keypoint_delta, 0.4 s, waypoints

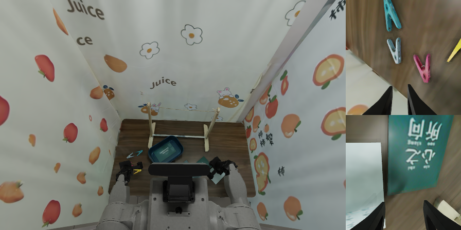R 265 1254 280, -27 92 28, -63 -39 67, 45. L -318 1211 278, -14 82 56, 21 58 -79, 18. Camera 1304, -1 88 47, 100 1 0

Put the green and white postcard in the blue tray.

R511502492503502496497498502 L499498501502505494500501502
